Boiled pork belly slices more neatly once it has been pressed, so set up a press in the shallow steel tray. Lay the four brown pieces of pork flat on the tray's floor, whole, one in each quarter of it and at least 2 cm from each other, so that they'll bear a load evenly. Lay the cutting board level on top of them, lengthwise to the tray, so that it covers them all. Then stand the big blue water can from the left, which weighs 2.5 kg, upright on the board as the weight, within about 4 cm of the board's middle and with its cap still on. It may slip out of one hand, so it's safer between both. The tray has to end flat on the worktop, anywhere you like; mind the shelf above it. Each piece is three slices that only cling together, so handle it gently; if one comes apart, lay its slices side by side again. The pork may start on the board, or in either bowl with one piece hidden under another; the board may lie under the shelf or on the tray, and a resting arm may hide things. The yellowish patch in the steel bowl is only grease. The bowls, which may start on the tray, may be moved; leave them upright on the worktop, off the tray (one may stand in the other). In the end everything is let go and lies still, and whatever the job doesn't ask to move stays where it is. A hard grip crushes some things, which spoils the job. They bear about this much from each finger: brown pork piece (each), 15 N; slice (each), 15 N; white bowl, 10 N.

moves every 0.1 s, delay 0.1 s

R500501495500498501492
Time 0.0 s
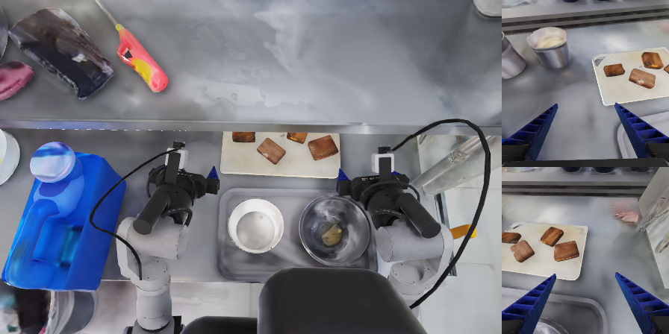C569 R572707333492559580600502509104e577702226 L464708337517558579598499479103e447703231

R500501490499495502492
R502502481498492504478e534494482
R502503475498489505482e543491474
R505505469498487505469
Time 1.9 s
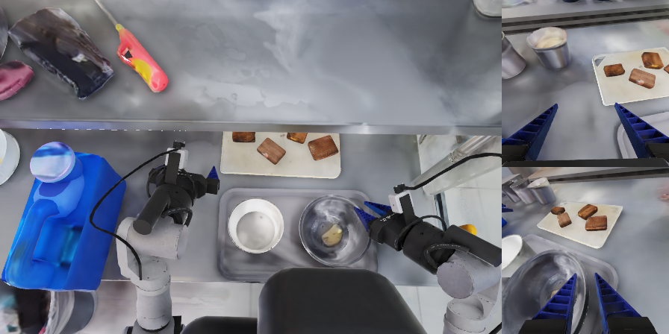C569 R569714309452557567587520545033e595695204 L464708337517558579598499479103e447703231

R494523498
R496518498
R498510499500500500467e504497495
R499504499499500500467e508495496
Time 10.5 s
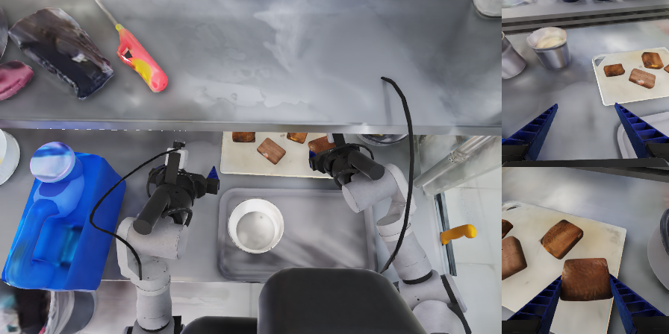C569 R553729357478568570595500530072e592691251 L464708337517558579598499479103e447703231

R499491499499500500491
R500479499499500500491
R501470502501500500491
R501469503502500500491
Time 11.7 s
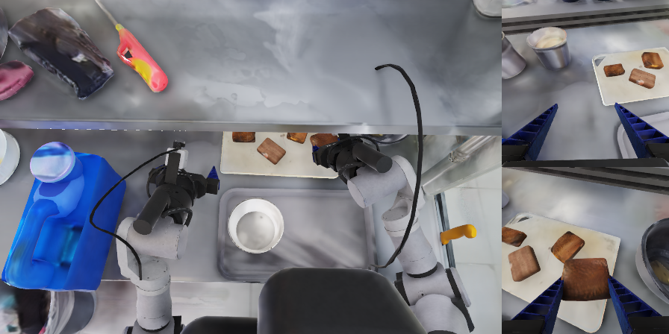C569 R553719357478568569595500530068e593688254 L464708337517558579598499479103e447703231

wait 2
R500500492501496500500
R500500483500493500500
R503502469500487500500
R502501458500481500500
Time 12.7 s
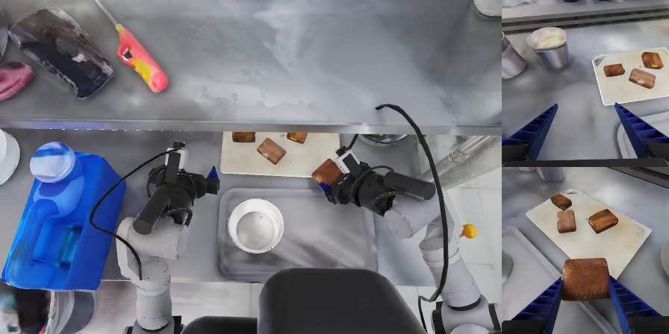C569 R552719330450568554573500568068e610685236 L464708337517558579598499479103e447703231

R504508445499477499500
R504514451500480499500e510494473
R502524470500488500500e499504479
R502532488499497500500
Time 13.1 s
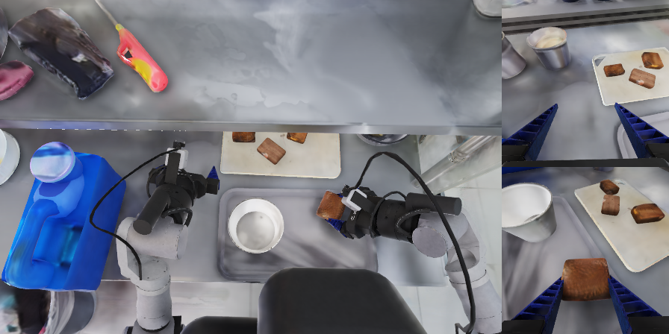C569 R553725308435568535546499589068e617681224 L464708337517558579598499479103e447703231

R500526496
R499518497
R499509499499500501520
R499504498499500501520
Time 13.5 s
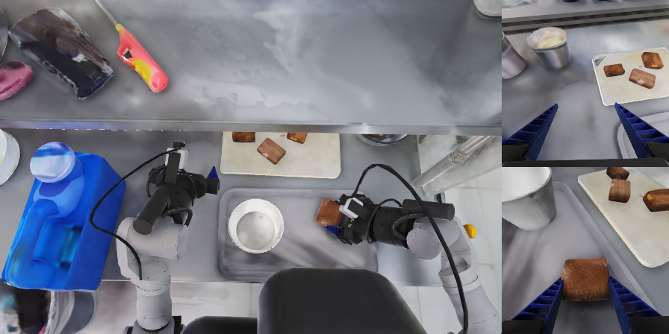C569 R553732307435568534546500589075e615683221 L464708337517558579598499479103e447703231

R500502498499500500512
R500501498
R500501498
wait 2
R499492499
R499482499
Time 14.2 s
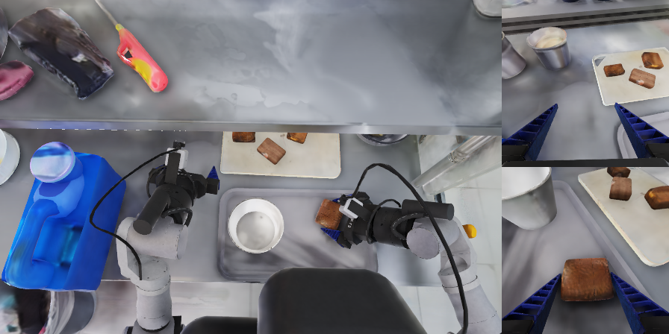C569 R553732307435568533546501589086e615683222 L464708337517558579598499479103e447703231

R497471516501501499500
R494467529
R489477548502502499506
R486491559500502499506
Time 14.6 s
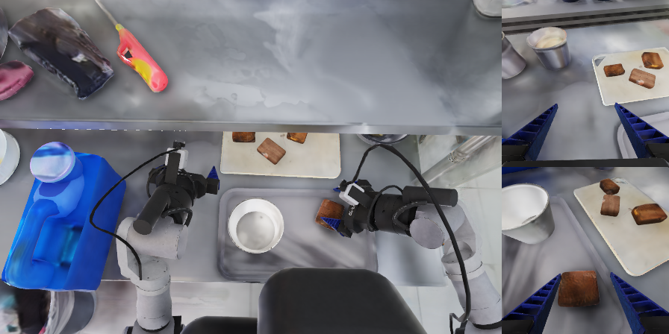C569 R551722315436569535548500588087e615681232 L464708337517558579598499479103e447703231

R483496562499502500506
R485497563500502499500
R485498562500502499506
R485497562499503499505
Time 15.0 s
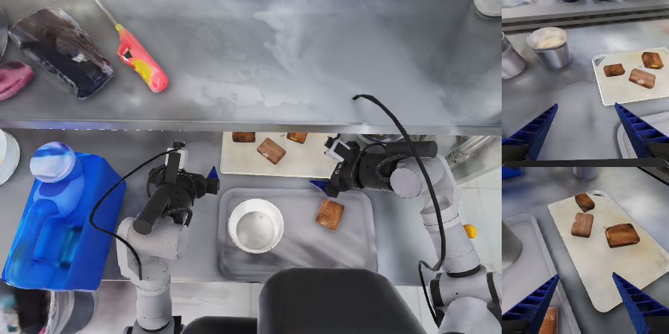C569 R546720341438570536550500586095e606679255 L464708337517558579598499479103e447703231

R486497558499503499505
R487497553
R491499539
R494499527499502500500
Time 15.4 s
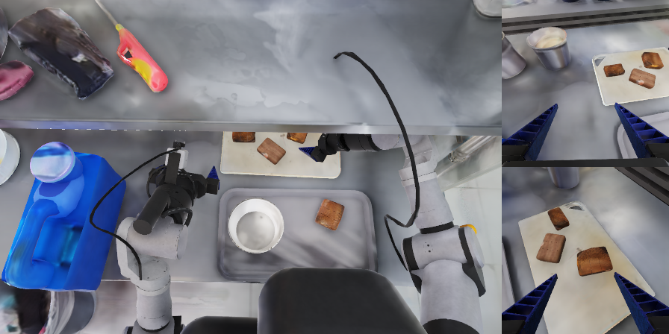C569 R540718366440570538552499585100e592670274 L464708337517558579598499479103e447703231

R497500513
R498499504
hold
hold
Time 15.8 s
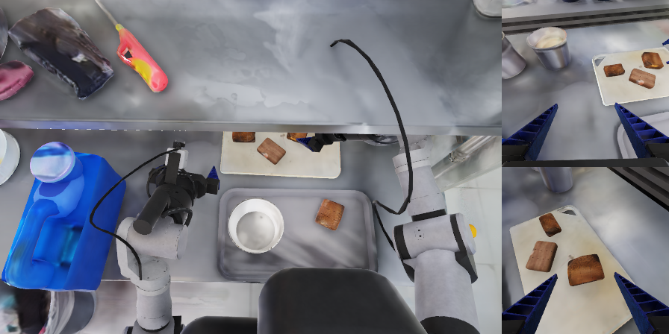C569 R540719369440571538554500584100e588666278 L464708337517558579598499479103e447703231

hold
R497506501
R496512502
R493520502500500500495
R491525504500500500495
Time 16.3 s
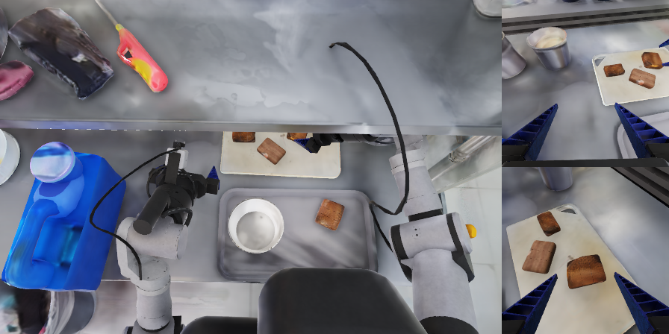C569 R539722370440571538554500584099e586666279 L464708337517558579598499479103e447703231

R492521503499500500491
R495514503499501500491
R497506503500500500491
R499502500500500500491
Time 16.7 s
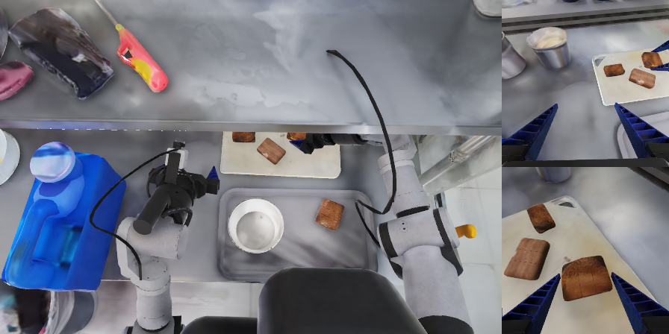C569 R536730371441571537553500585087e581666281 L464708337517558579598499479103e447703231

R500499501500501501491
R501501500500500500491
R501501500500500500491
R500500500500500500491
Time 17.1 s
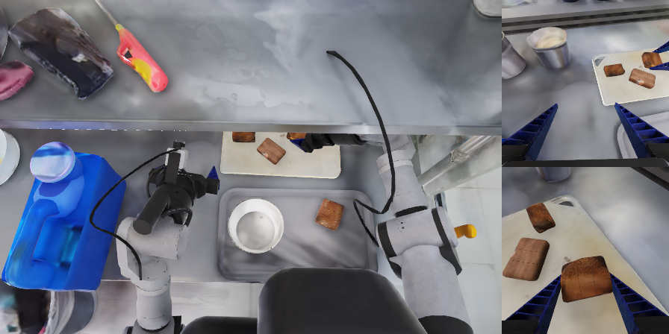C569 R536730371441571538554500584076e580666281 L464708337517558579598499479103e447703231

R500489500500500500491
R500477500500500500491
R500472501501500500491e515493500
R500474500501499500491e514492501
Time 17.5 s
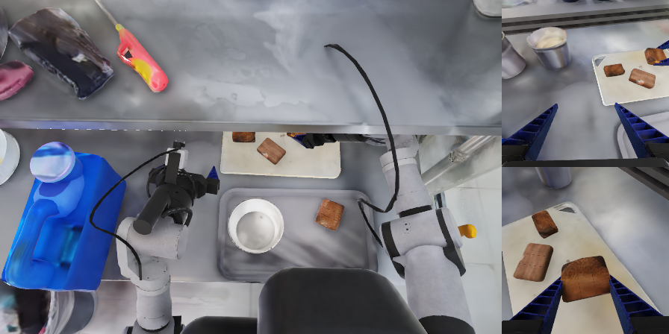C569 R535722371440570538555501584069e583665281 L464708337517558579598499479103e447703231

R501486500501499499495
R499495501500500500495
R500500500500500500495
R500500500500500500506
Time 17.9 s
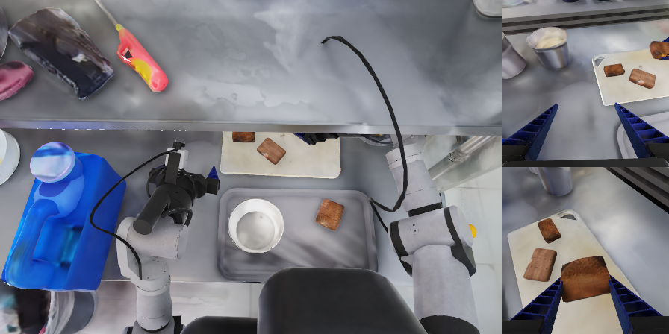C569 R536719371440571538554500584069e586663280 L464708337517558579598499479103e447703231

hold
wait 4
R502500490
R504500480
R507502467500498499500
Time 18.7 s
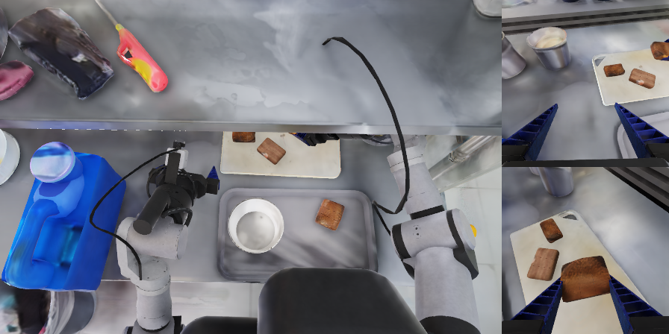C569 R536718369440570538555501584069e589666278 L464708337517558579598499479103e447703231

R507502458500497500500
R509502450500496500500
R511502445499496500500
R510501443500496501500
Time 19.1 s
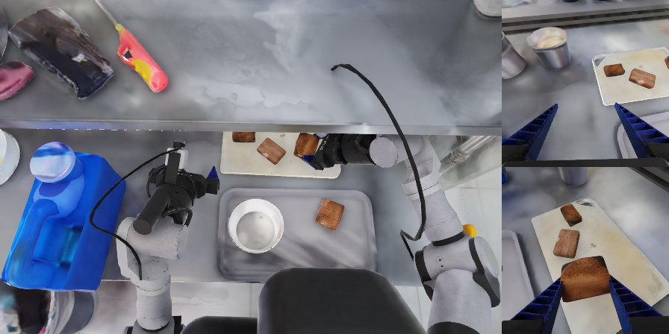C569 R539720350439571535552502586069e602673265 L464708337517558579598499479103e447703231

R510500441500497501500
R510500439
R510499438501498500500e523510447
R511499436502498499500e520508442
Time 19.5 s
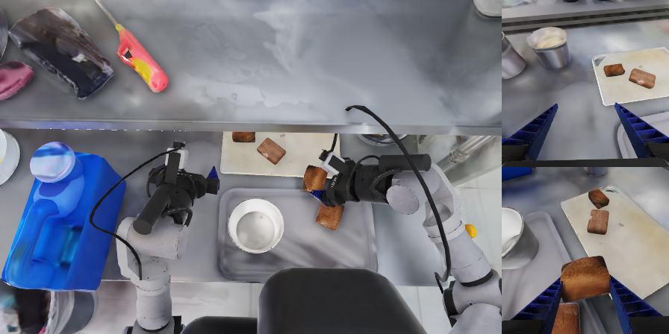C569 R543720325437571533549503587069e614677245 L464708337517558579598499479103e447703231

R511498435
R510498436502500500500
R510499437
R511504441501499500500
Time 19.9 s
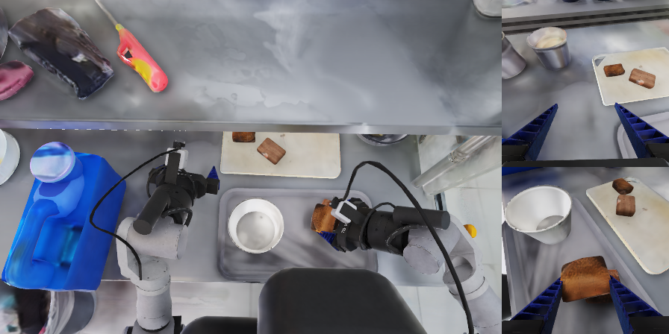C569 R546720298437570534548501588069e620677220 L464708337517558579598499479103e447703231

R511508445500498499500
R507521466
R502531485e488506477
R500527495e488510488
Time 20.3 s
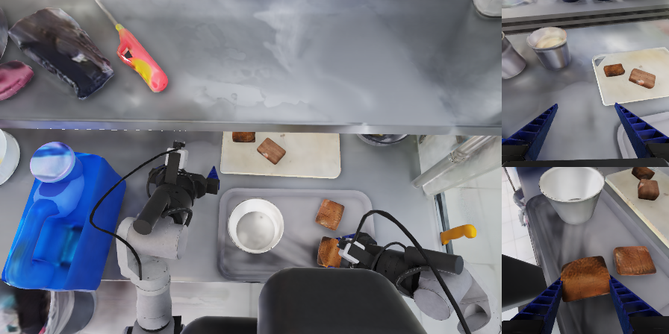C569 R549726280438571533546499589069e621672200 L464708337517558579598499479103e447703231

R500518498
R500508501500500501520
R500502500500500500520
R500500500501500500512
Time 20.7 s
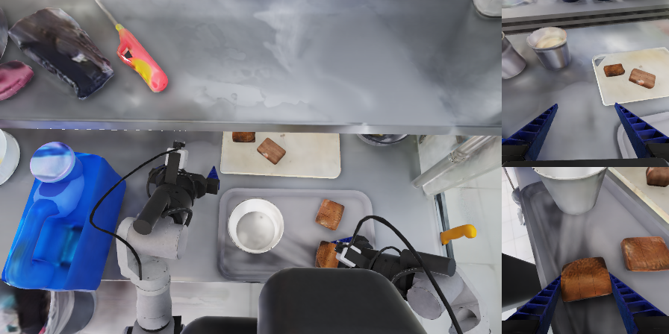C569 R549733279437571532546500589082e618674197 L464708337517558579598499479103e447703231

hold
hold
hold
hold
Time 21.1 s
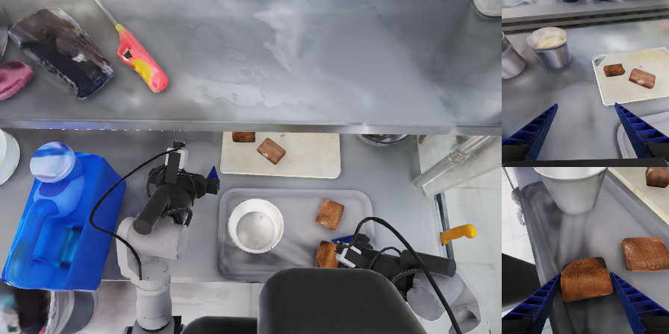C569 R549733279437571533546500589088e618674197 L464708337517558579598499479103e446703231

R500491501499502500500 L507500495500503499492
R500482501499504501500 L513501490499506498492
R503474514499507501500 L523502482498512497477e473495490
R505471526498511501500 L531502475498516496481e464492488
R506480547499512501500 L536503470497519495468
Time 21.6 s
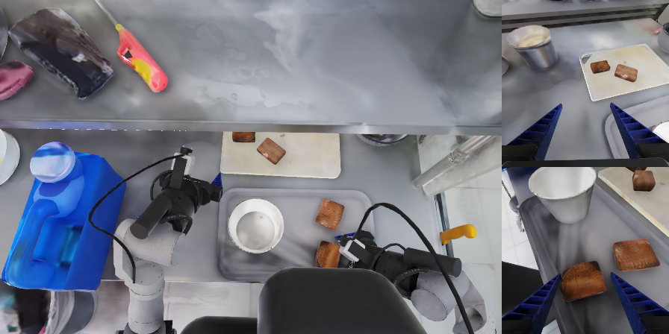C569 R550723284440570537557505582088e618676202 L474709330533559574593493464079e440702228

R508494559499512502500 L541503468497520494476
R509501564498513502500 L536503471497518495470
R509502562497513502500 L534503472497518495480e483494496
R508502563498512502495 L525503479498513496482e484494498
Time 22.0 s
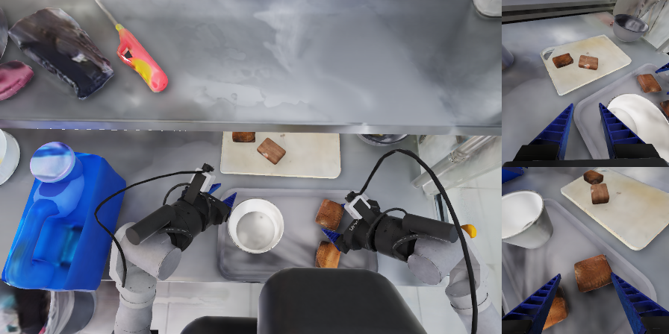C569 R554722306445570545569509571088e617681217 L489709318555558560580484442044e434700225

R508503563498512502495 L516504486498508498491
R508502562497513502495 L508502493499504499495
R509502562497513502500e477505546 L502501498
R508502557497511502500e477502542
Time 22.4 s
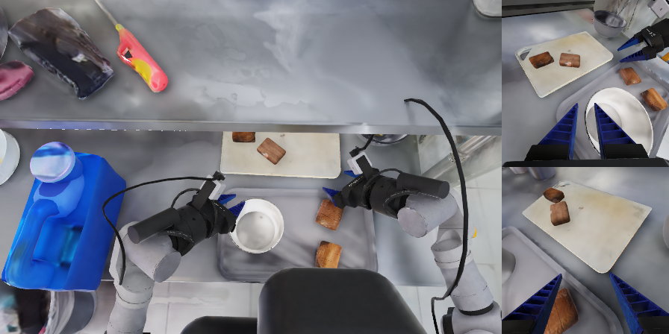C569 R558723332452570553581514557083e612684237 L494710313563557553573481434030e431699224

R507502552497511502500
R506501538498508501500
R503501526499505501500
R503501513
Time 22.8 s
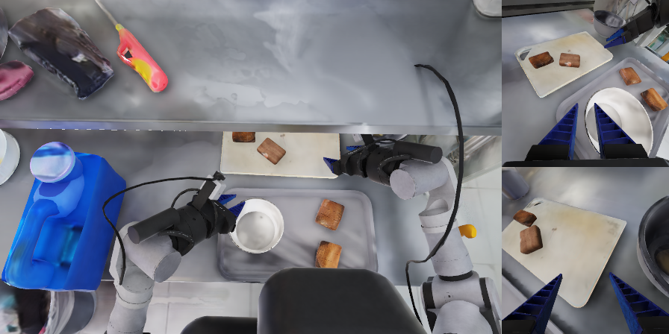C569 R561724351457570556588518545082e605683251 L494710313563557553573481434030e431699224

R501500504
hold
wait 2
L501511499
L502521497
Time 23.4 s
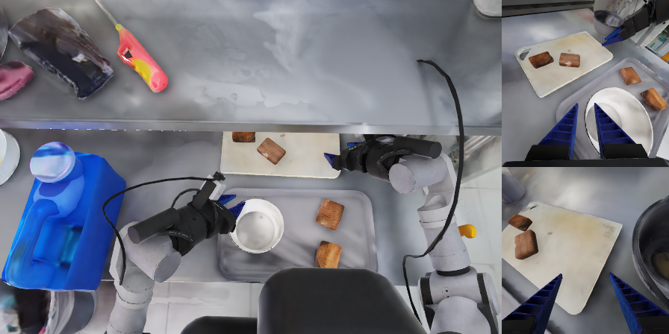C569 R562724353458571557588518543082e604683253 L494711313563557553573482434030e431699223

L503527495499500500495
L504526496499500500495
L503516497499500499493
L501505499499500499493e494497499
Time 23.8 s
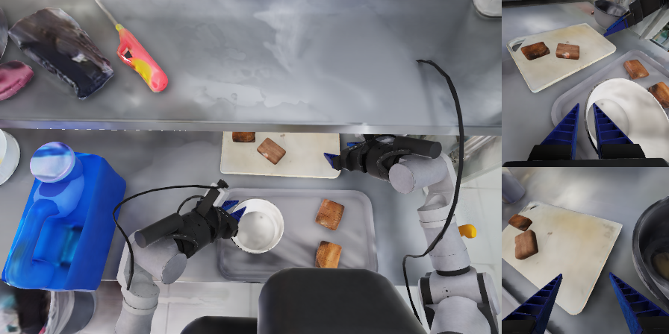C569 R562724353458571557588518543082e604683253 L495720312563557553572482434025e432699218

L500500500500500500493e492497502
L500500500500500500493
L501499500500500500493
L501499500500500500493
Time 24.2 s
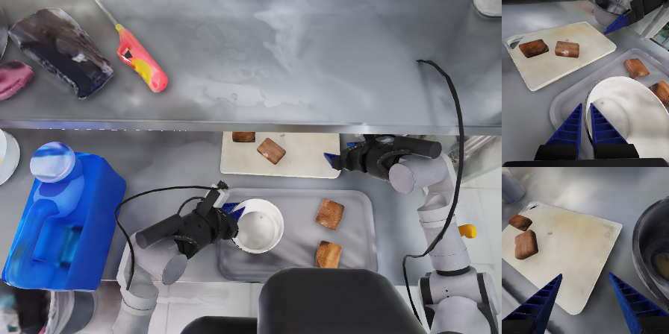C569 R562724353458571557588518543082e604683253 L495721311563557552572481434014e431698218

L501499501500500500495
L501499501500500500495
L500493500
L500488500
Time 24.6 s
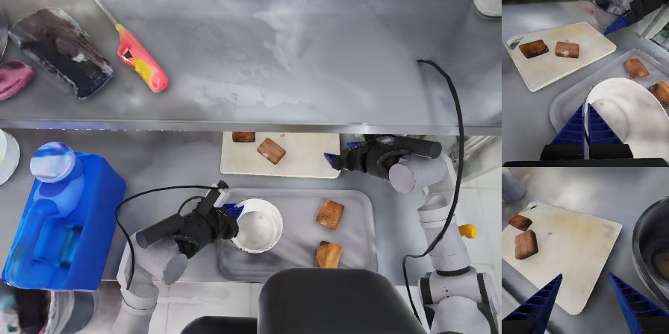C569 R562724353458571557588518543082e604683253 L496720311563558552572481434008e431698218

L499478501
L499473501
L499475502
L500481502
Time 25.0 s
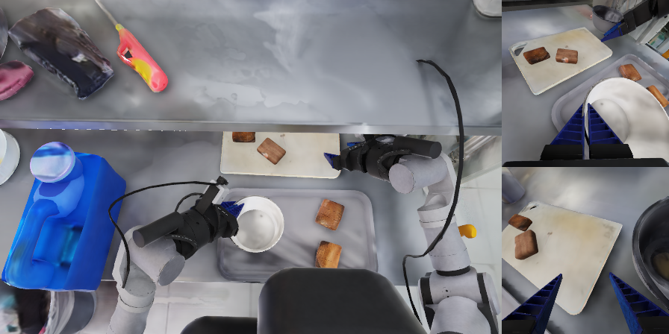C569 R562724353458571557588518543082e604683253 L496712311563558552572480434008e430698222

L499491501
L499497501
hold
hold
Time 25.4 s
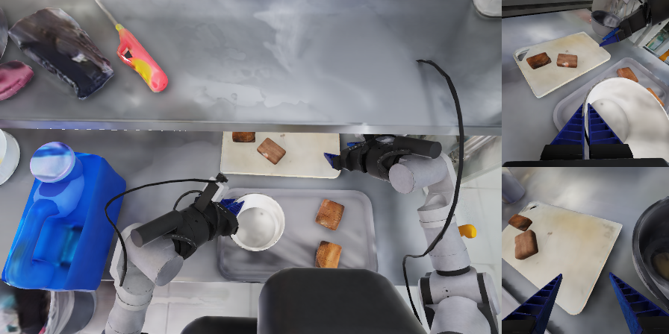C569 R562724353458571557588518543082e604683253 L496709311563557552572481434008e429698225

L492500504500496500500
L486500508500493500500
L476500514500488500500
L467499519500483500500
L458499523500479499500
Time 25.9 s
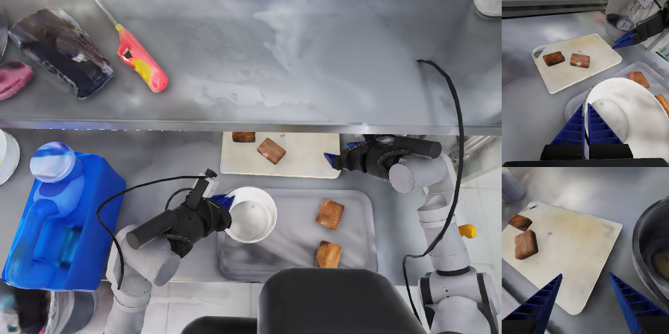C569 R562724353458571557588518543082e604683253 L488709316555558561581481444008e430698223

L453499526500476499500
L450501528500475500500
L451501528500475500500e504502508
L451500528500474499500e502501514
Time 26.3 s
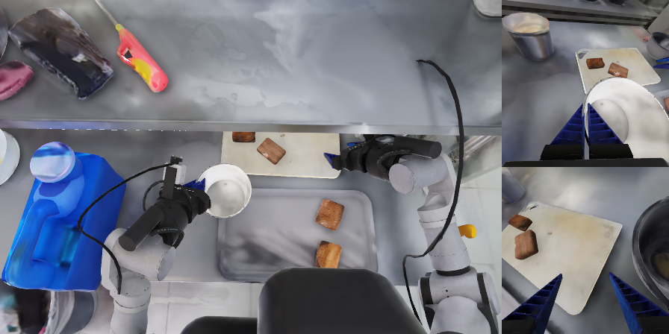C569 R562724353458571557588518543082e604683253 L468709328530558576595481477008e434700223

L452499529500474500500
L453500530500473500500
L453499530500472500500
L454500530500472499500e502496536
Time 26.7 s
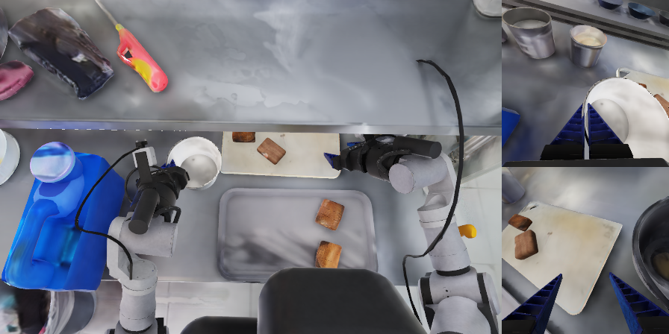C569 R562724353458571557588518543082e604683253 L446709341496557582597482517008e438701232

L456500530500472499500e497492539
L460507527500475501500
L466512525500478500500
L482524514499488499500e497495514
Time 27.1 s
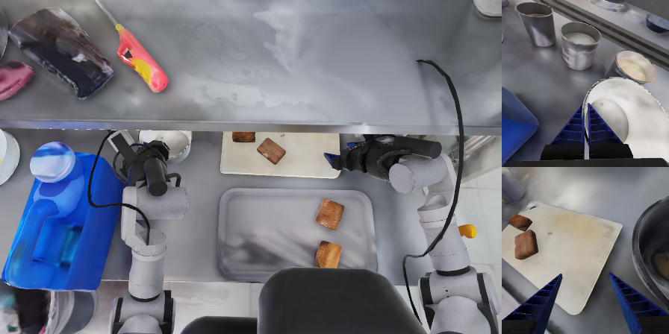C569 R562724353458571557588518543082e604683253 L426711355461557573580481557007e441699246

L495529506499497500500e488498498
L499526499
L500518499
L500509500500500500525
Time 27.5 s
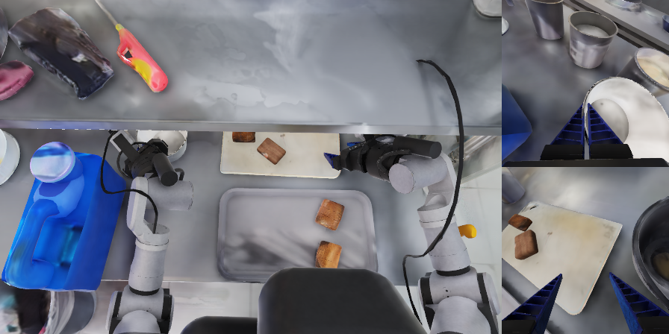C569 R562724353458571557588518543082e604683253 L424719356459557571578481560007e440698248

L501505499500500500525e495499498
L501502499500500500514e494499500
hold
hold
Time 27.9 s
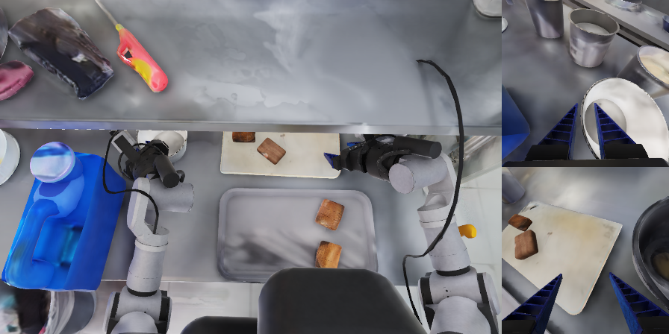C569 R562724353458571557588518543082e604683253 L425720356459557571578481560031e438698247

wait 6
L500491500500502500500
L500483500499504501500
L509472501500506502500
L521466501501508503500
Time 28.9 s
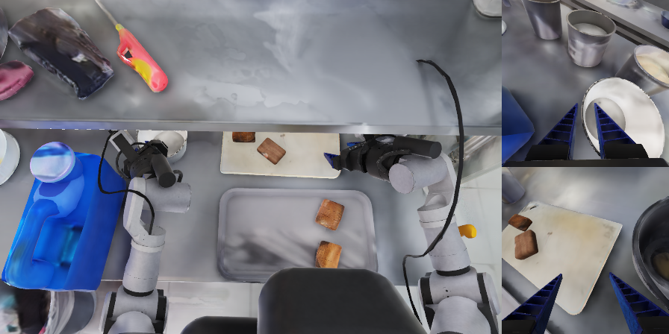C569 R562724353458571557588518543082e604683253 L426715355462558572581483556031e437697248

L538475503501510504500
L550488505500511503500e505498510
L557497508498514502500e506496514
L555499510496515503500
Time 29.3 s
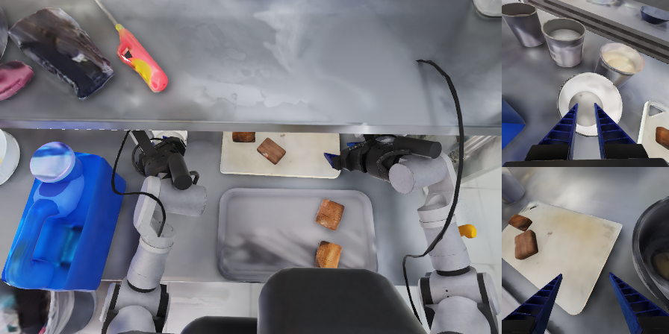C569 R562724353458571557588518543082e604683253 L445710356472558577590488542031e439696252

L553501511495515503505
L553501513495516502505
L552502512495516503514
L552504511495515503512
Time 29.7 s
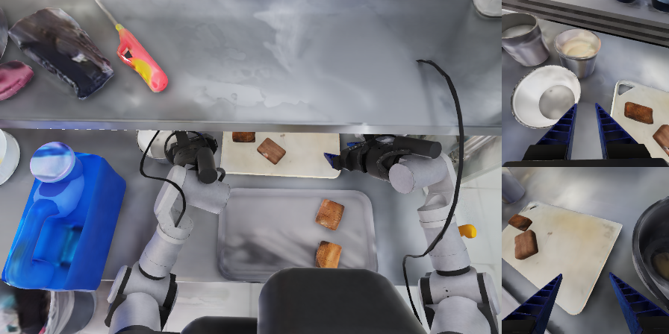C569 R562724353458571557588518543082e604683253 L464711359485562577597494523037e442694259

L553508509496513502525e511490520
L552509508498511502520e511490518
L546508507498510503526
L542508506498509502517
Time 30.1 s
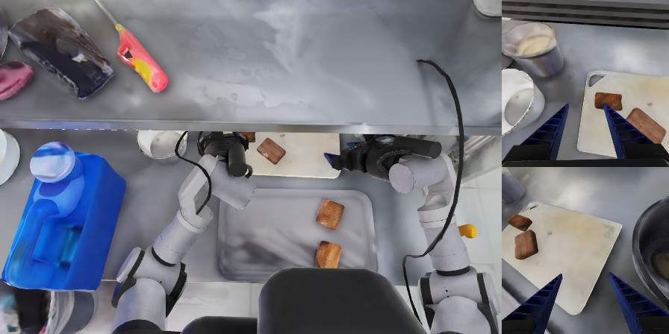C569 R562724353458571557588518543082e604683253 L487715362498566575600499504072e448690266

L529504506499508501516
L519502505498507501509e498490512
L508499504499503501500e495491510
L502497503
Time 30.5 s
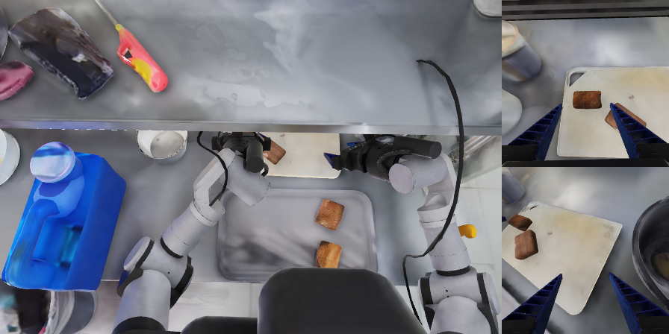C569 R562724353458571557588518543082e604683253 L496717363503568573600500496087e451687270

L501498501
L500498501
L500498501
L500498501
L500498501
hold
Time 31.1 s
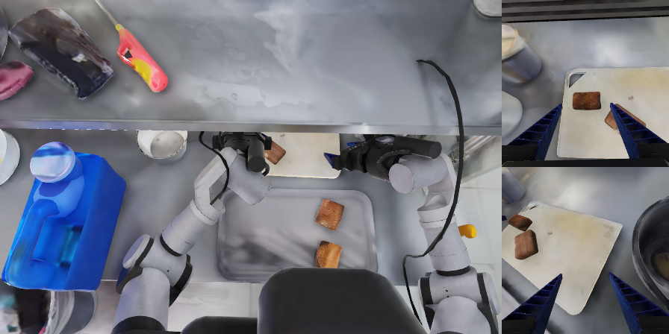C569 R562724353458571557588518543082e604683253 L496716363503568573600500495087e451687271

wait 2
L500507503
L500514505
L500526507499501500495
L501534508499501499495e497500499
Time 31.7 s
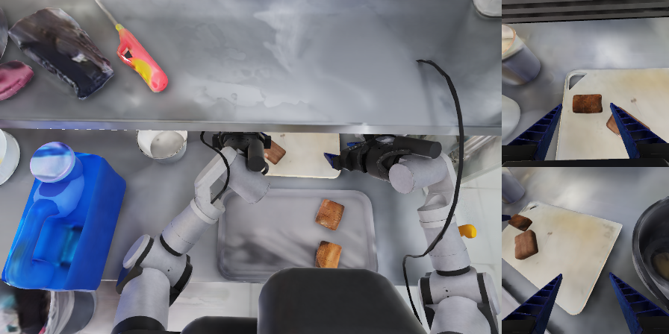C569 R562724353458571557588518543082e604683253 L496719366504567574600500495087e451687271

L500530506499501500491e496498501
L498521506499500501491
L501509504500500500491
L501504500500500500491
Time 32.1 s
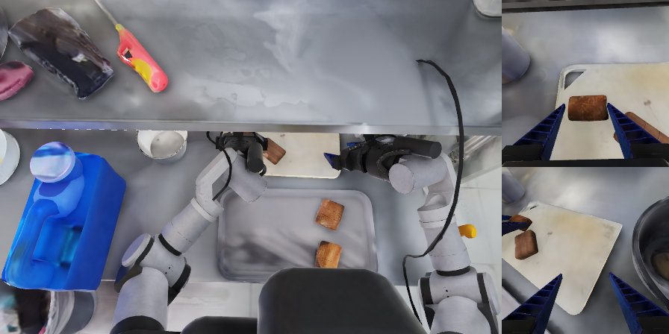C569 R562724353458571557588518543082e604683253 L496729369504568573600500494075e450686271

L502502499500500500491
L502502499499500500491e495496504
L502503499499501500491e494495504
L500502499500501500491
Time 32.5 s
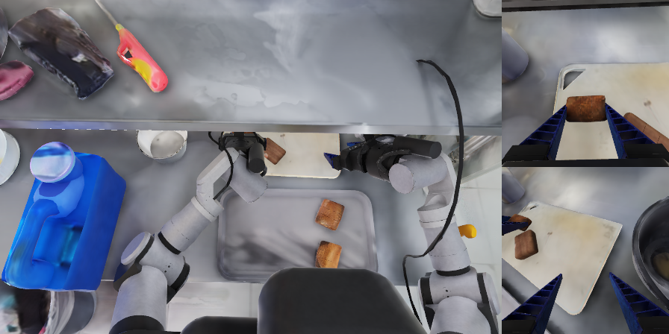C569 R562724353458571557588518543082e604683253 L497729369504568573600500494064e450686272

L500491499500500500491
L500479499500500500491
L501470502501500499491
L501469503501500499495
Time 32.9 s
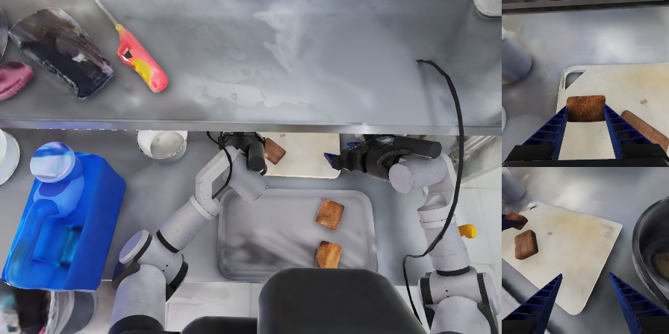C569 R562724353458571557588518543082e604683253 L496725368504568573600500494060e449685273

L501481502500500500495
L501492502501500500495
L500499500500500500506
hold
